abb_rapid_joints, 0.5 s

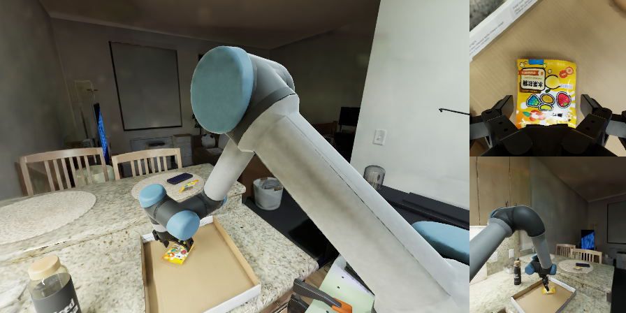R joints -163 -40 98 -155 -108 67, 615 250 -74, 20 -26 -95, -78 -63 0, 85. Camera 11 422 466, 77 -56 -29, -59 -81 1
MoveAbsJ [-163.0,-40.4,98.0,-154.9,-107.7,67.2], vmax, fine, tool0;
g_MoveTo 84.8;

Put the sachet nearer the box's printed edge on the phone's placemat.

MoveAbsJ [-163.8,-37.2,97.1,-157.4,-107.5,66.3], vmax, fine, tool0;
g_MoveTo 85.0;
